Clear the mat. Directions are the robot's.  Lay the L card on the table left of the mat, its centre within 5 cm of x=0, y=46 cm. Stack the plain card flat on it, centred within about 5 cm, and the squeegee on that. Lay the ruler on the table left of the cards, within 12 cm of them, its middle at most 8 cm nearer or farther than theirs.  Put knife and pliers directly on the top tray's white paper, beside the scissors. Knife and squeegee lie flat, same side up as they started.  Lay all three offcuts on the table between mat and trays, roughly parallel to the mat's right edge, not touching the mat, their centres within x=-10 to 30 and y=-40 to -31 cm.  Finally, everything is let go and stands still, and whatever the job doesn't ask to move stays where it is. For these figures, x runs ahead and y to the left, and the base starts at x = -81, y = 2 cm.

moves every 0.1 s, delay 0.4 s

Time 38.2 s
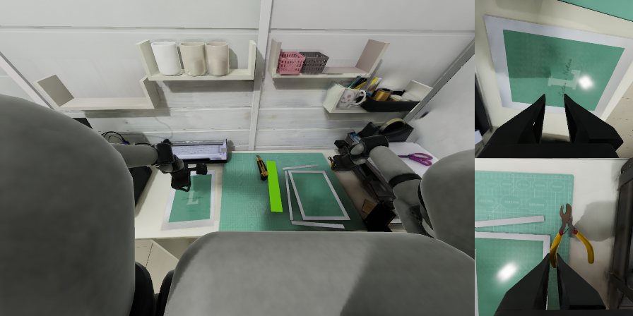C547 R621645370498593537600501505011e602577276 L444646341508600502525500403032e419536279

hold
R493479495
R485459491
R490447487
R499448481501500499500
R506454475
R506456475500501499500
R518460476
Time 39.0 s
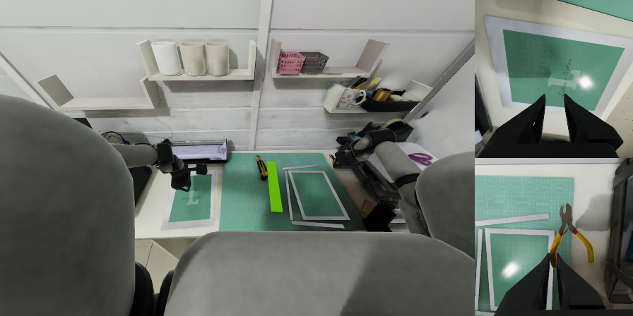C547 R618634367497593536600501504011e604577273 L444646341508600502525500403032e419536279

R532466477
R537481481
R535493487
R534499490
R520501493e510476491
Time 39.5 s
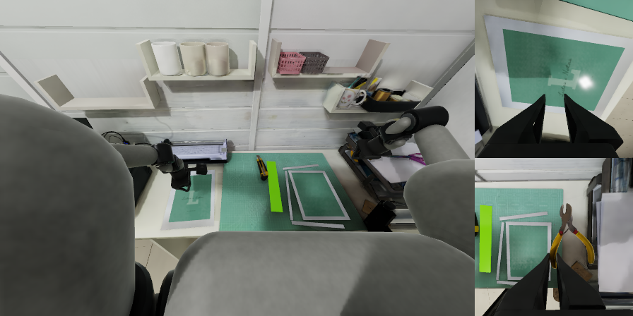C547 R623610356499593538600500502011e611572264 L444646341508600502525500403032e419536279

R521498495e509475493
R529498495
R537502490499501499500
R522501495
R521498496
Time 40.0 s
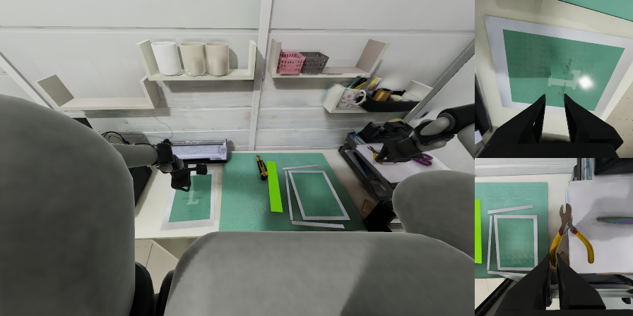C547 R639607349499593537600501502011e619560257 L444646341508600502525500403032e419536279

R527498496
R537500492
R522499495
R520500496
R527499496
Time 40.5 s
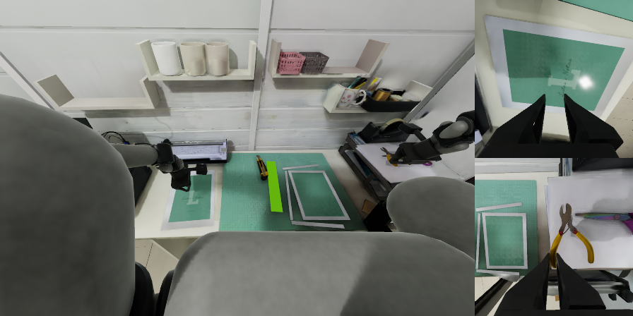C547 R652607346500593537600500501011e621552255 L444646341508600502525500403032e419536279

R537496493
R520493499
R515495503503499500500
R515504502502498501500
R519508497
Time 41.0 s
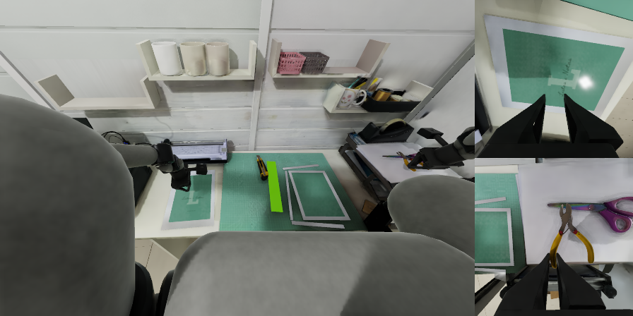C547 R668609341501594535600499500011e621547256 L444646341508600502525500403032e419536279

R505505502502499502500
R497504506502498502500
R497508505
R497510505
R495512502
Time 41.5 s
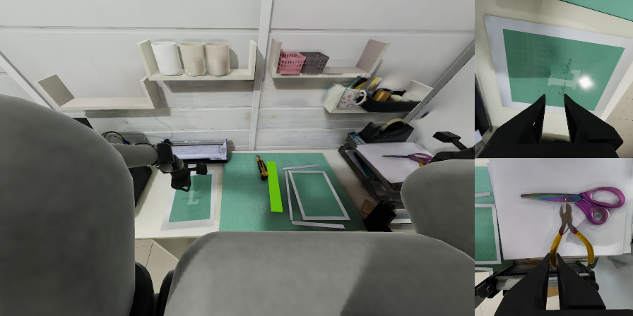C547 R679610338502594535600498499011e620547260 L444646341508600502525500403032e419536279

R496507503
R497506502
R497507503
R497506503
R497506502
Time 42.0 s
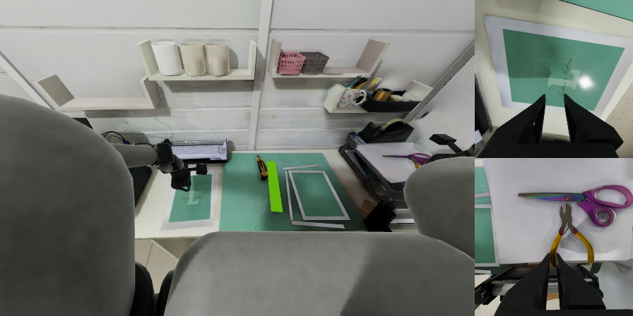C547 R679614339501593536600499500011e619549261 L444646341508600502525500403032e419536279

R498503503
R498503503
R497504502
R497503502
R498502502
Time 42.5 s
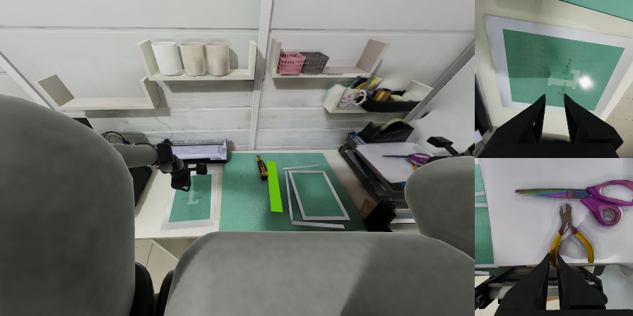C547 R678616339501593536600499500011e619550261 L444646341508600502525500403032e419536279

R498501503501499500516
R497501502501499500516
R497501502501499500511
hold
R500497502
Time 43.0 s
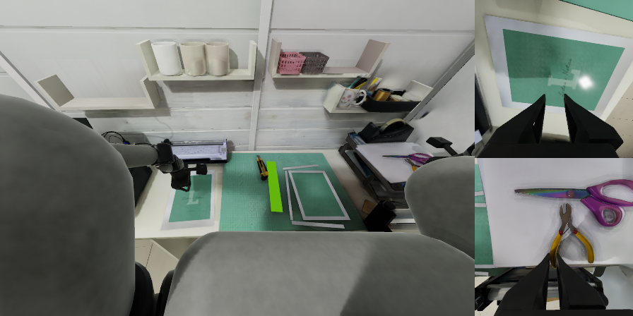C547 R678617339501593536600499500013e619551262 L444646341508600502525500403032e419536279

R500497501
R500498501
hold
hold
hold
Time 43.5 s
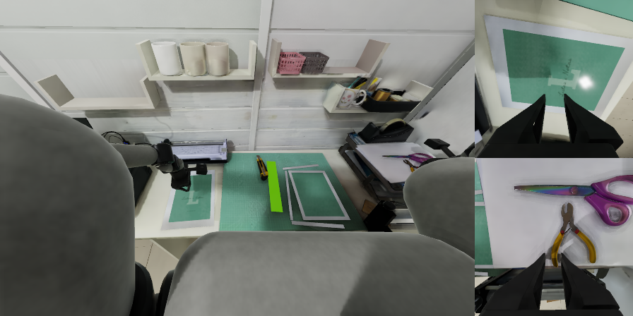C547 R678618339500593537600500500026e619551261 L444646341508600502525500403032e419536279

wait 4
R500493500
R500487500
R492472499497499499506
R483461498494498499506
R475472497492497498517
R470488495491497497515
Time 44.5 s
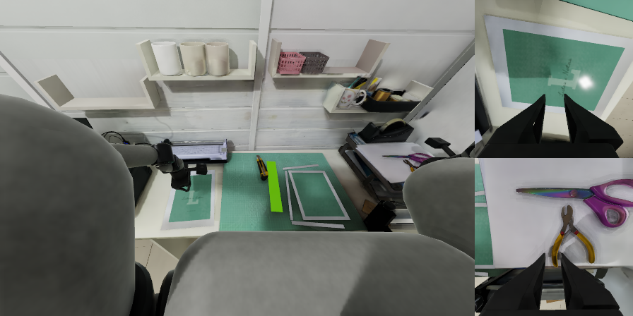C547 R678617340500593537600499501026e619550261 L444646341508600502525500403032e419536279

R465502492489497497508
R479506492492499499500
R480501494493499498514
R472498495492498498514
R463498497490495498508
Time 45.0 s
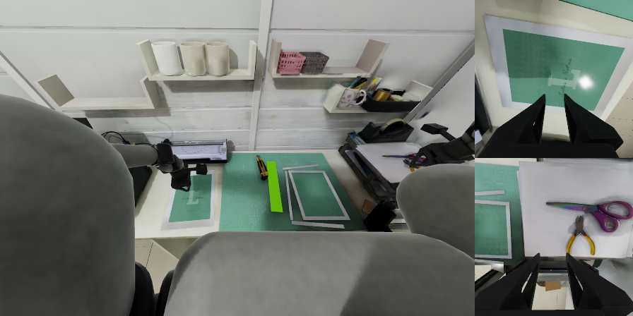C547 R666605341501596528600497506044e621541258 L444646341508600502525500403032e419536279

R480497498494498498500
R474497501495498500514
R468498498492498499514
R458498500491496500508
R473496503496497500500
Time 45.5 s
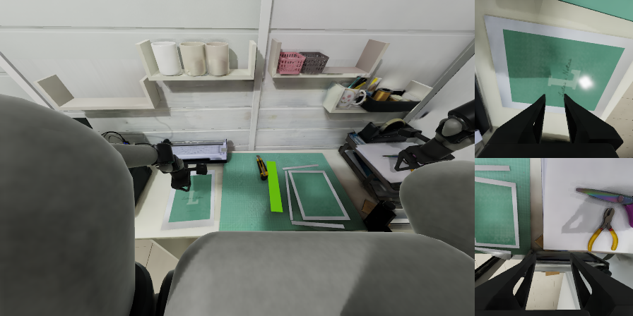C547 R653607338505599514599493512058e621540259 L444646341508600502525500403032e419536279

R476498503496496499512
R471504498491494497512e491490516
R466506499491493500506e490489517
R474506505493491499506
R484508504492490496506
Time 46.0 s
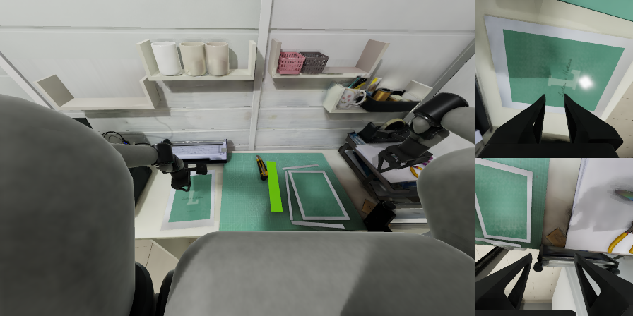C547 R640607337508600502598492518074e619540263 L444646341508600502525500403032e419536279

R482521501490486497505
R483528502490484499500
R493527502491485498500
R497528502492485497500
R497530501491484498500
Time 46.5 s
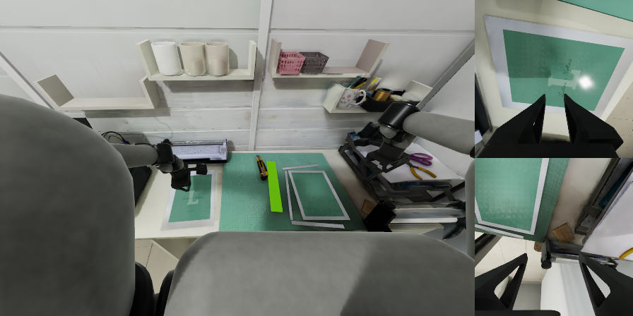C547 R628615334514598485593492535088e614537270 L444646341508600502525500403032e419536279

R496533499490484498500e487509515
R501532500493489499500
R506530503497492499500
R510526502498495498500
R513520498498498499500
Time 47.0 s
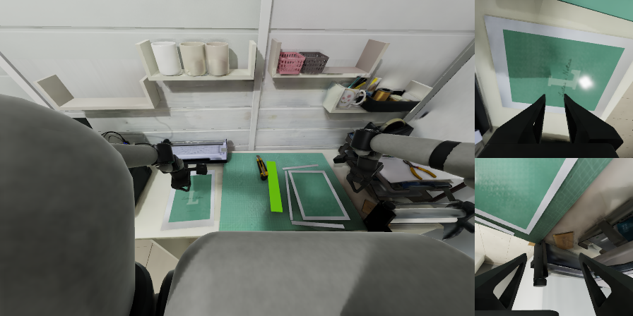C547 R626632333524593473579497561089e609542277 L444646341508600502525500403032e419536279

R513513499
R514507500
R513505500
R509505500
R508504500
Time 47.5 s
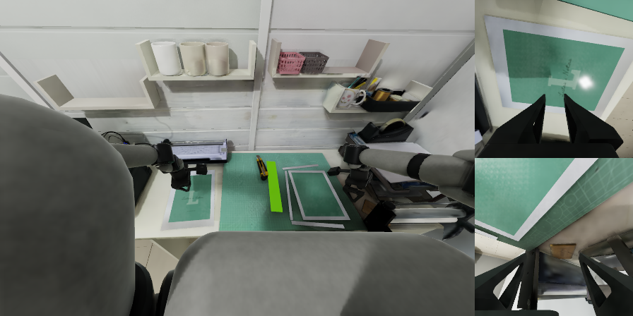C547 R630645332528591470572501570089e606549281 L444646341508600502525500403032e419536279

R506503501
R506503501
R506504500
R506504500
R503502501
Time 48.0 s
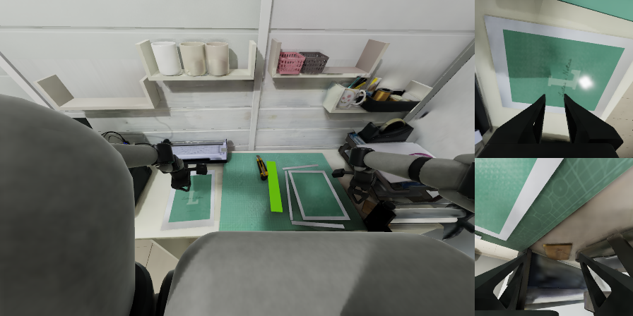C547 R636648332528591470572500569089e606551280 L444646341508600502525500403032e419536279

hold
R500499502
R500499502
R500499502
hold
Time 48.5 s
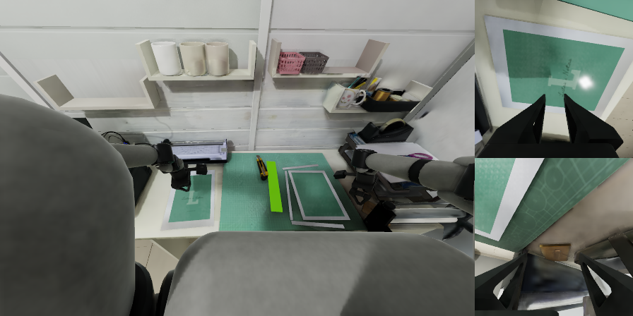C547 R638649331528591470572500569089e606552280 L444646341508600502525500403032e419536279

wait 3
R509505494499499499500
R516510489498498498500
R515510487497499498500
R511510489
R508509492
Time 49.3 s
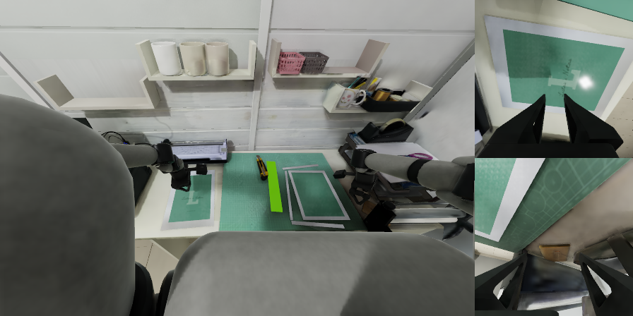C547 R638649332529591470572500570089e606552281 L444646341508600502525500403032e419536279

R506508494
R505506493
R505505494
R505505495
R506505495
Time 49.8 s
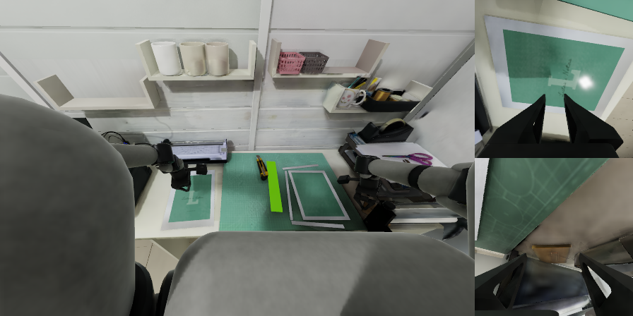C547 R644654328531590469570501571089e606555280 L444646341508600502525500403032e419536279

R505505494
R505505495
R504504496
R503503497
R502502498
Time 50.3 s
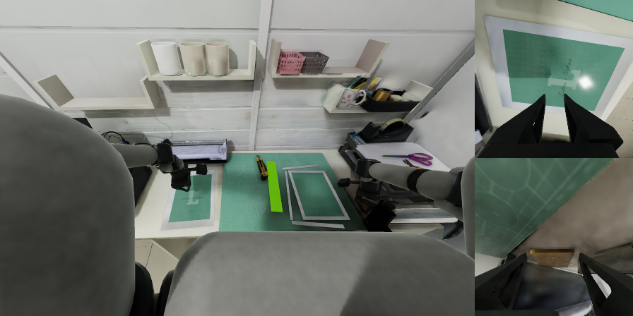C547 R645657326530590469570501571089e605556280 L444646341508600502525500403032e419536279

R502502498
R501502498
R501502498
R502502497
R501502497
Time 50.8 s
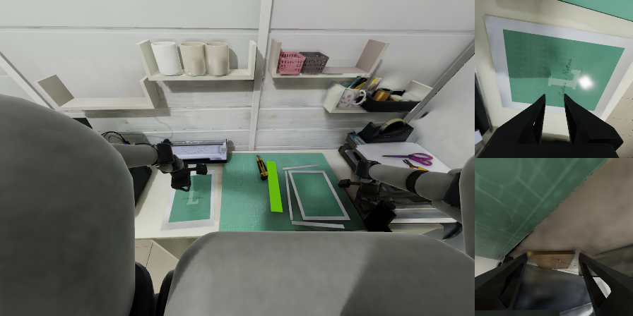C547 R646658326531590468571501571088e605557280 L444646341508600502525500403032e419536279

R502502497
R502502498
R501502497
R501502498
R501502497
R501502497
R502502498
R501502498500499499494
R501502497500499499494
R501502497500500500488
R501501497500500500488
R500502497499499500488
R500501498500500500488
R499501498500500500494
R500501498500500500494
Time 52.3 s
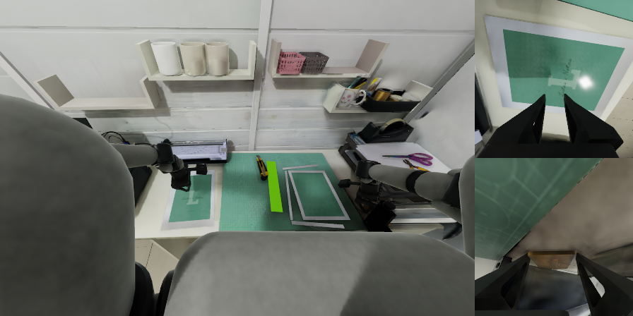C547 R646658326531590469571500571076e605558280 L444646341508600502525500403032e419536279

R499499500499500499494
R497497501499499499504
R493496505
R491495509
R488493512
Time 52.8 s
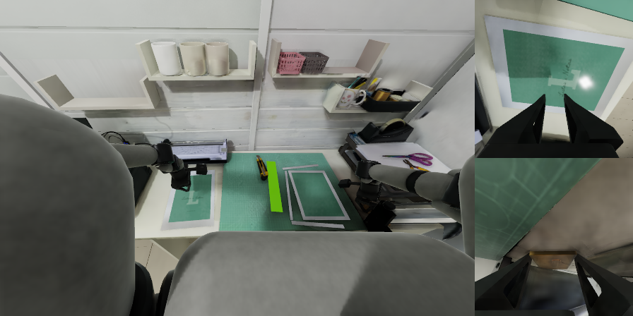C547 R646658326531590469571500571073e605558280 L444646341508600502525500403032e419536279

R487492514
R489487514
R488484515
R482478516
R476474517
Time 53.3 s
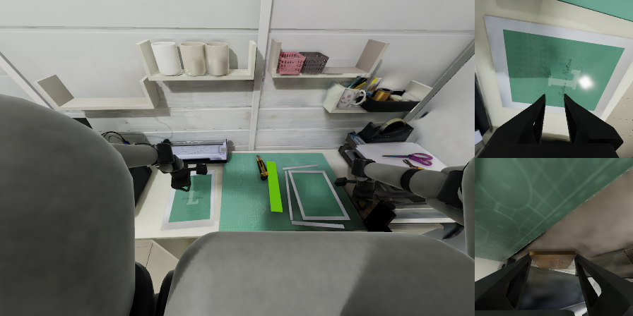C547 R643658329532590469569500572073e604557281 L444646341508600502525500403032e419536279

R482481512
R492491506
R499497499
R500498497
R499498498
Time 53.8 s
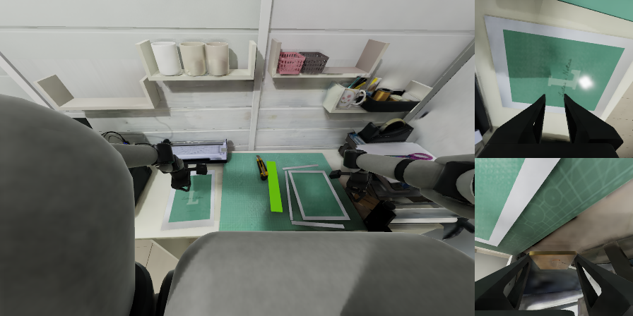C547 R636650335533589469569499572073e602554284 L444646341508600502525500403032e419536279

R499498497
R500498499
hold
hold
hold
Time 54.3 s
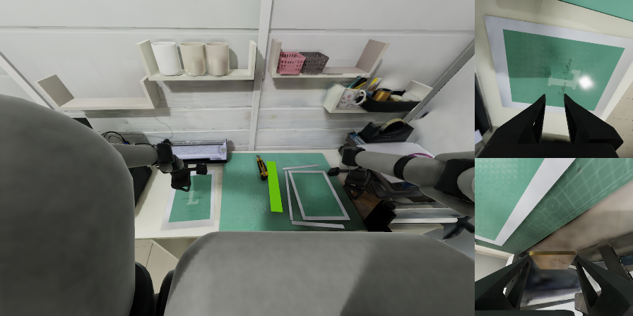C547 R635649336533589470569499572073e602553285 L444646341508600502525500403032e419536279

R486499504500494500500
R471499508500488500500
R474499510501489501500
R476498511502489500500
R473498512502486499500
R476498510501488499500
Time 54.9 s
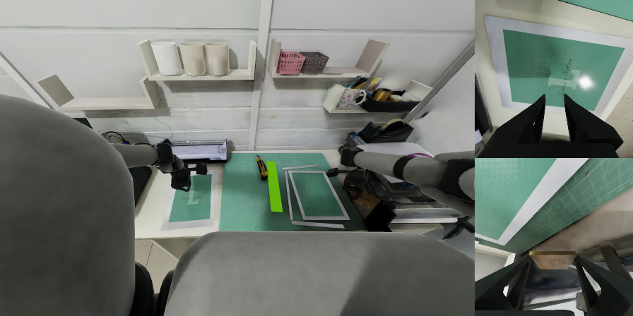C547 R631649336533589469566501575073e602553284 L444646341508600502525500403032e419536279

R475499512501488500500
R470498514501485500500
R472499512501487500500
R469499513502487501500
R468499514502485500500
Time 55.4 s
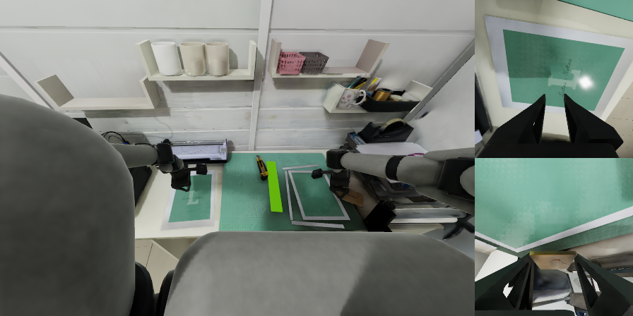C547 R618650340538589476551501586073e601552285 L444646341508600502525500403032e419536279

R473499512501487500500
R469500513501487501500
R467498514501485500500
R471499511501487501500
R470500511501487502500
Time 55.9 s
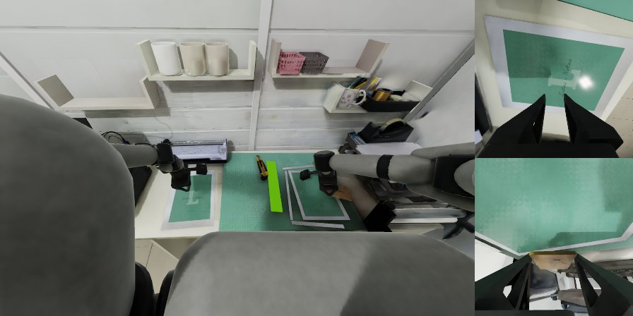C547 R605650344543589485531501595073e599551287 L444646341508600502525500403032e419536279

R474499511501488500500
R474500510500488500500
R477500509500491501500
R488504506501495501500
R494509503501497500500
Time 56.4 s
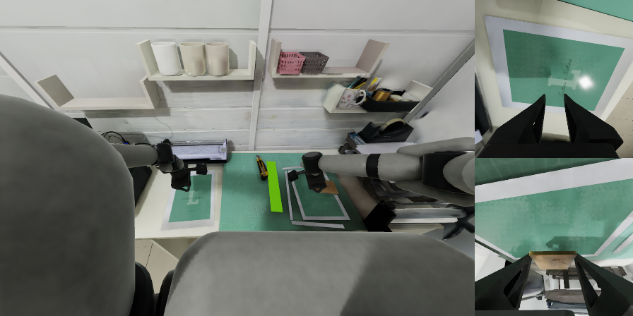C547 R593650348545589494512501599073e596551289 L444646341508600502525500403032e419536279

R494512502
R494511502500497501500
R496506503
R498504504
R498506505
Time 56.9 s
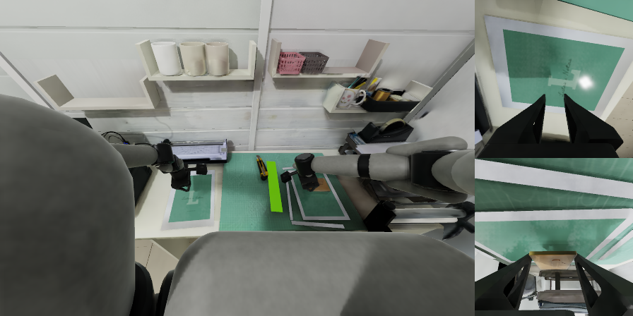C547 R586652350545589498503500600073e593552291 L444646341508600502525500403032e419536279

R497506504
R496505502
R497503504
R498503504
R498503504
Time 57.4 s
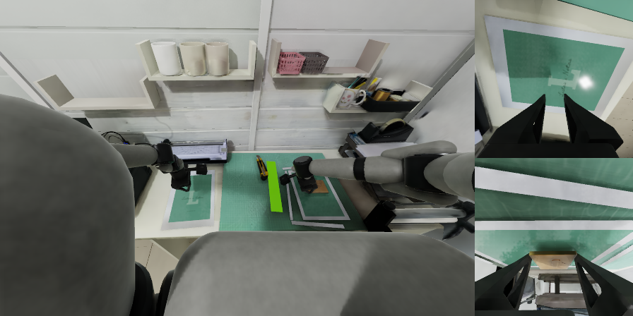C547 R585655350545589498501501600073e592555291 L444646341508600502525500403032e419536279

R497502503
R497501504
R497501503501499500516
R497501503501499500516
R497501502501499501511
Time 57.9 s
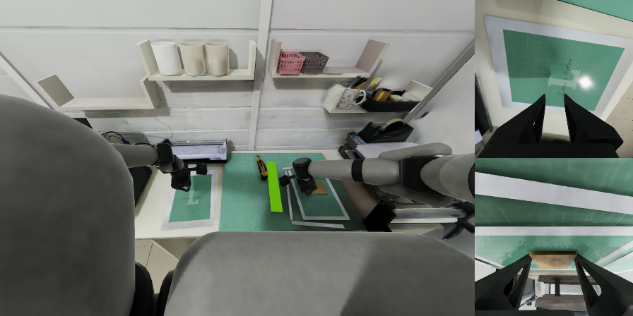C547 R585657350545589498501501600073e592556292 L444646341508600502525500403032e419536279

R498500501
hold
hold
hold
hold
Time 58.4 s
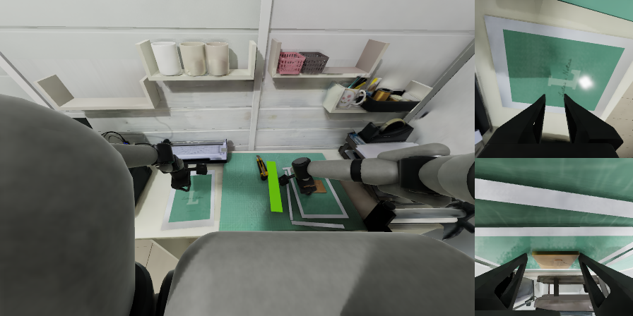C547 R585657351545590499501500600088e591556292 L444646341508600502525500403032e419536279

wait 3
R501494501
R501488502
R497472504501503501500
R493459507503507503500
R488469509506512506500
R486486509508515508500
R483497507508516509496
R481500505507515509500
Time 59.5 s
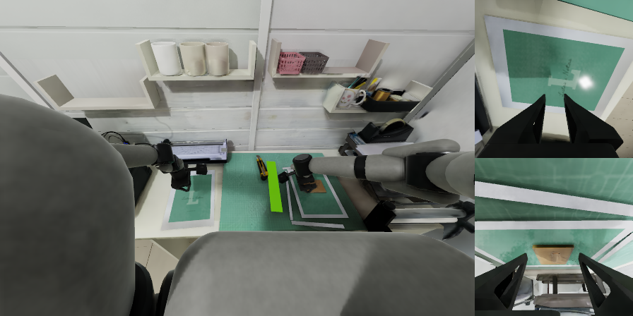C547 R582651352542591500501499600088e592554291 L444646341508600502525500403032e419536279

R480499506507515509495
R476497509508515510500
R475498509507515510500
R476500506507515510500
R476499506507515510500
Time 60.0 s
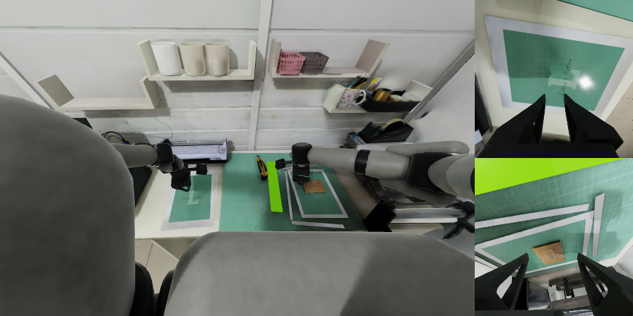C547 R575645357529596504528487595083e594556291 L444646341508600502525500403032e419536279

R476499506507514510500
R476500506506514510495
R475500506506515510495
R475500506507515510495
R473499506507514511500
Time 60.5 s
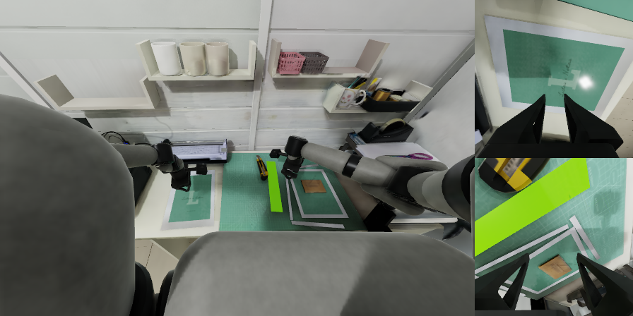C547 R565643364514598514554480582081e591567290 L444646341508600502525500403032e419536279

R474500505506514511500
R475499506506515510500
R474498507507515510500
R473498507507515511500
R474498506507515511494
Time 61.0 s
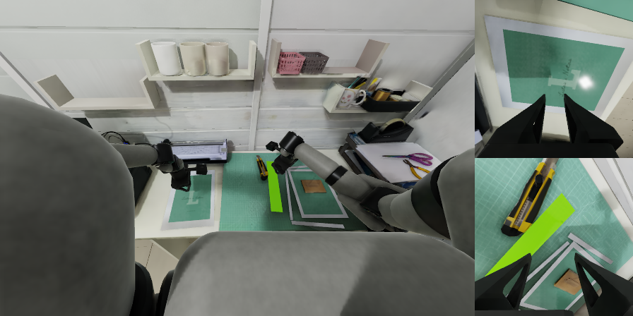C547 R554642369502596526576481562074e583583286 L444646341508600502525501403032e419536279

R474498507507515511494
R473497508507514511495e457515490
R474496509507513511500e459510491
R482496506504508508500
R489503503502504504500
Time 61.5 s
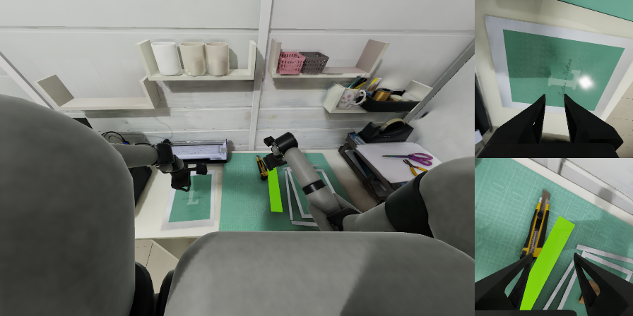C547 R544642374496591540592488537069e566598280 L444646341508600502525500403032e419536279

R496507503502503502500
R496510502501503502500
R496510500500503502500
R496507501
R496506501501501501500
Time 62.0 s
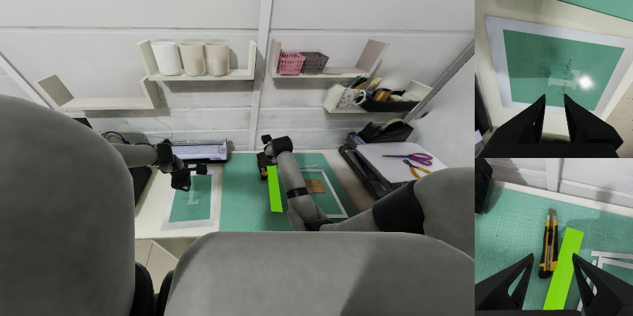C547 R536642377492586550598497522066e551603277 L444646341508600502525501403032e419536279

R497506501501502501500
R498507501
R497505501500501501500
R498501501
hold
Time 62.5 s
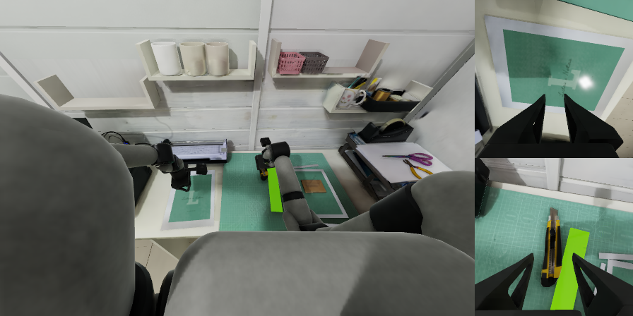C547 R534646378492585552598498518066e547604275 L444646341508600502525501403032e419536279

hold
hold
hold
hold
hold
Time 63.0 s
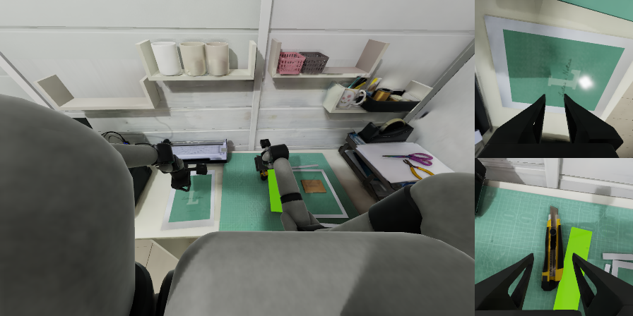C547 R534648378492585553599499517066e546605274 L444646341508600502525501403032e419536279

R502506496499499500500
R503513493499498500500
R503516494
R501516496
R499512499
R498508500
R498507499
R499507499
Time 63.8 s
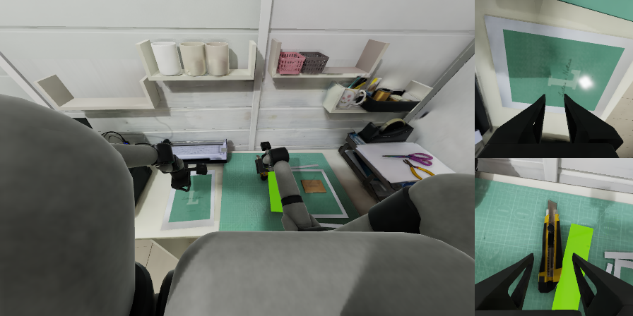C547 R535652377493585552598498517066e547605273 L444646341508600502525501403032e419536279

R499504500500499501492
R498502499500499501492
R498500500501499501485
R498500500501499501485
R497500500500499501485
